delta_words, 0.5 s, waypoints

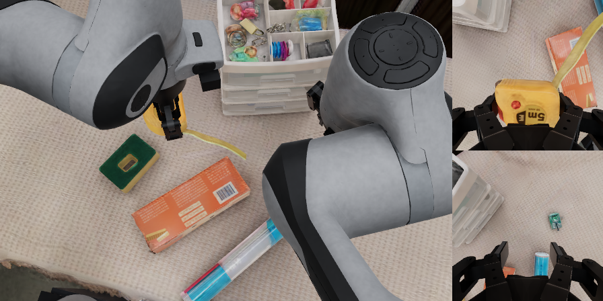R 178 592 238, 15 97 18, 67 3 -74, 55. L -94 628 292, -1 100 1, 23 1 -97, 70. Camera 843, 0 94 33, 100 0 0

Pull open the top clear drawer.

R left 44 down 25 away 50 tipaway 5 ccw 27 tipright 4 close 11 L left 35 up 29 near 16 ccw 26 tipright 1 close 40
